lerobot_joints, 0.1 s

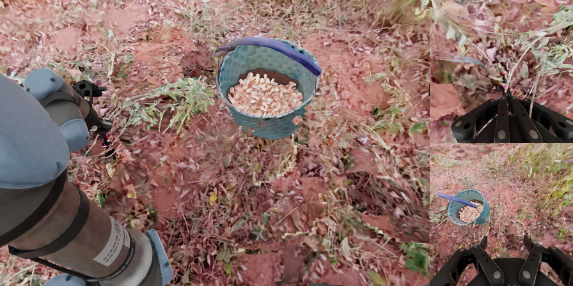R joints -71 -52 -112 -76 82 16, 373 -360 485, 51 2 -86, 2 -100 -1, 88. L joints -56 -102 -128 -31 86 32, 480 447 91, 16 3 -99, 2 -100 -3, 6. Camera 75 6 813, 47 6 -88, 8 -100 -3
{"right_j1.pos": -71.4, "right_j2.pos": -52.4, "right_j3.pos": -111.8, "right_j4.pos": -76.5, "right_j5.pos": 81.7, "right_j6.pos": 15.5, "right_grip.pos": 100, "left_j1.pos": -56.2, "left_j2.pos": -101.7, "left_j3.pos": -128.4, "left_j4.pos": -31.3, "left_j5.pos": 86.2, "left_j6.pos": 32.4, "left_grip.pos": 7}

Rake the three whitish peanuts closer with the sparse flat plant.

{"right_j1.pos": -71.4, "right_j2.pos": -52.4, "right_j3.pos": -111.8, "right_j4.pos": -76.5, "right_j5.pos": 81.7, "right_j6.pos": 15.5, "right_grip.pos": 100, "left_j1.pos": -59.8, "left_j2.pos": -105.9, "left_j3.pos": -121.5, "left_j4.pos": -32.8, "left_j5.pos": 88.8, "left_j6.pos": 13.9, "left_grip.pos": 0}
